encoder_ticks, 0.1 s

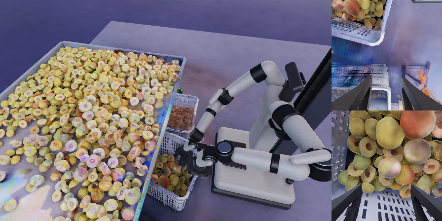R joints -41 -11 -78 -58 11 49 -24, 421 155 218, 15 23 -96, 99 -6 14, 66. L joints -59 104 -54 -126 6 11 -74, 330 369 527, 0 -1 -100, -100 1 0, 38. Camera 381 799 1399, 15 -66 -74, -97 -22 1
1584,1927,1162,1387,2174,2610,1776,66,1372,3233,1429,614,2117,2176,1204,38

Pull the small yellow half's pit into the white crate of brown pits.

1511,2030,1160,1206,2247,2699,1796,66,1372,3233,1429,614,2117,2176,1204,39
